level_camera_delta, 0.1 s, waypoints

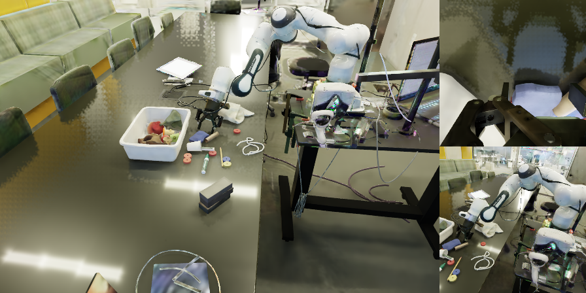R -75 812 1294, -30 83 -47, 90 8 -44, 75. Camera 833, 0 58 82, 100 0 0

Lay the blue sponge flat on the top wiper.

R485506473501502498501
